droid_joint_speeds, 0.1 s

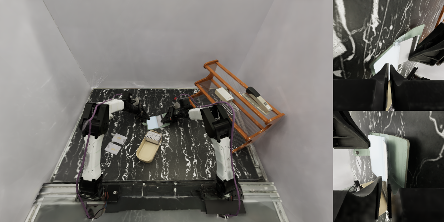R joints 19 131 79 6 -45 40, 424 -14 27, 23 83 -51, 10 -54 -84, 10. L joints -10 136 95 -25 46 -32, 452 90 23, 17 -76 -63, 14 -61 78, 0. Camera -110 -20 812, 62 -2 -79, -1 -100 1

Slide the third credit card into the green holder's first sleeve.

[0.00, 0.01, -0.01, 0.00, 0.00, 0.00, 0.89, 0.00, 0.00, 0.00, 0.00, 0.00, 0.00, 1.00]
